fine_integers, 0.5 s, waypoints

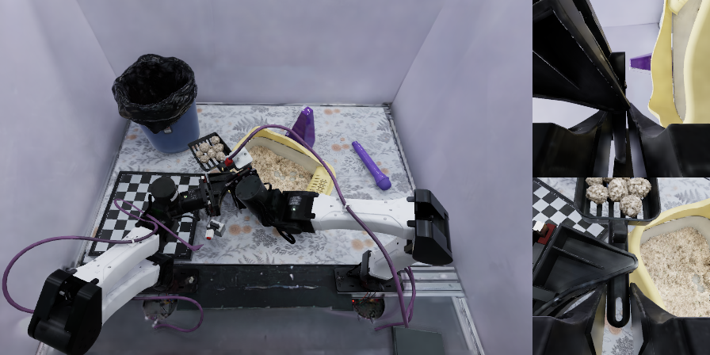R 204 87 237, 78 53 -34, 57 -82 3, 22. L 227 98 227, 30 -95 -2, 4 4 -100, 12. Camera -193 19 887, 54 -2 -84, -1 -100 2
20406,8736,23661,-22187,-7208,-15808,2207,22723,9836,22650,-2719,20699,-20044,1248

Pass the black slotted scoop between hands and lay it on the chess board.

20458,8793,23925,-22087,-7110,-15847,4694,22876,9948,22322,-2927,20761,-19961,0
